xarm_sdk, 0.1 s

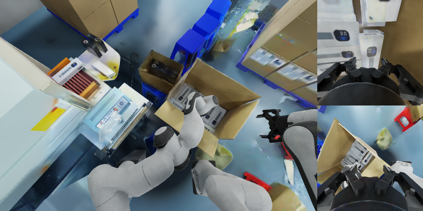R 281 -446 353, 2 0 -100, -100 1 -2, 85. L 491 -204 -121, 5 41 -91, -76 61 23, 85. Camera 240 75 912, 26 -3 -97, -1 -100 3
right.set_servo_cartesian([281.4, -446.3, 352.6, -178.6, 0.2, -90.7])
right.set_gripper_position(849)
left.set_servo_cartesian([491.0, -203.7, -121.2, 165.9, 19.9, -133.4])
left.set_gripper_position(849)

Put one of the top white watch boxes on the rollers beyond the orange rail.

left.set_servo_cartesian([472.3, -199.9, -115.7, 162.7, 19.3, -134.4])
left.set_gripper_position(848)
